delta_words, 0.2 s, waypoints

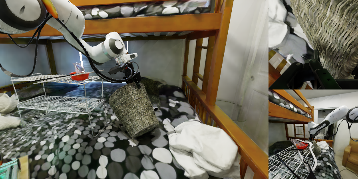R 11 252 801, 41 91 -4, -65 32 69, 44. Camera 549, -1 31 95, 100 2 0

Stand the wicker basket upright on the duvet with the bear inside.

R right 14 up 6 near 29 tipnear 4 cw 6 tipright 2 close 11
